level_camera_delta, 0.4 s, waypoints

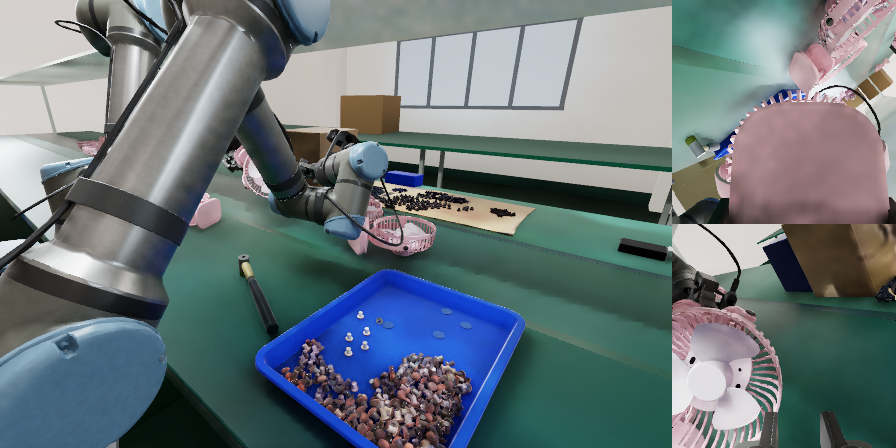R -67 193 915, -42 28 86, 85 45 27, 28. L -270 177 1091, 62 24 -75, 70 -60 39, 80. Camera 365, 0 34 94, 100 0 0

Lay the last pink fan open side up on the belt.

R484501507511490487499 L500500500501500500460
